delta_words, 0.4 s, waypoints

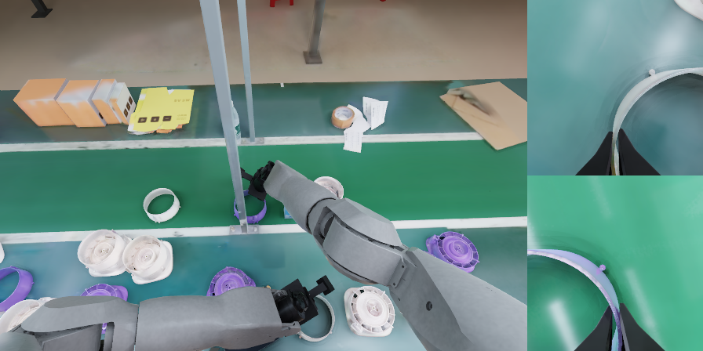R -45 871 537, -37 90 24, 33 -12 94, 6. L 120 863 154, 32 90 30, 49 11 -86, 5. Base. Head 0 55. Camera 907, 0 82 58, 100 0 0

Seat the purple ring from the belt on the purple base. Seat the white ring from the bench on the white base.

R left 15 up 10 near 5 cw 1 close 6 L left 2 up 12 near 6 close 5 B500500500
